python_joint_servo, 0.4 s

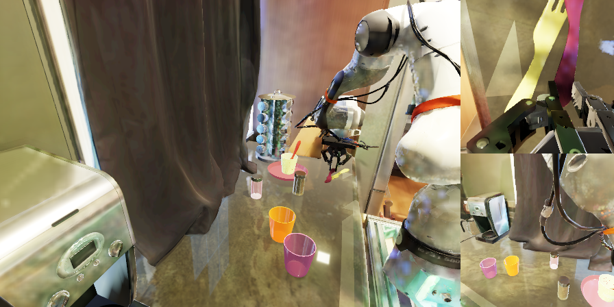R joints -57 31 -12 -118 13 148 17, 208 -551 13, -1 0 -100, 99 -10 -1, 22. Camera 235 544 502, 40 -83 -38, -90 -43 -1
arm.servo_j([-0.990, 0.538, -0.207, -2.060, 0.236, 2.583, 0.299])
arm.gripper.move(0.022)

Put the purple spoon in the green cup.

arm.servo_j([-0.963, 0.401, -0.244, -2.082, 0.184, 2.471, 0.334])
arm.gripper.move(0.000)
